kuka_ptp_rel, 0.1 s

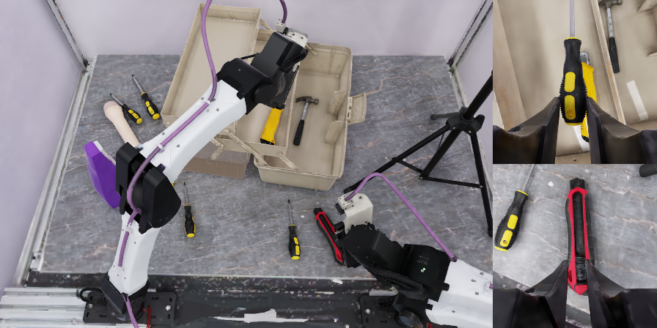R joints 63 34 19 -32 29 27, 144 -167 76, 70 32 -64, 42 -91 0, 19. L joints -42 121 125 -51 -19 -9, 433 -10 233, 70 -18 -69, -37 -92 -13, 24. Camera -169 17 962, 50 3 -87, 2 -100 -3

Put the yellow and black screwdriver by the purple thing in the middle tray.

R: GRIP(18.9)
L: PTP_REL {A1 0.16, A2 1.06, A3 -0.11, A4 0.92, A5 0.25, A6 0.64}
L: GRIP(0.0)
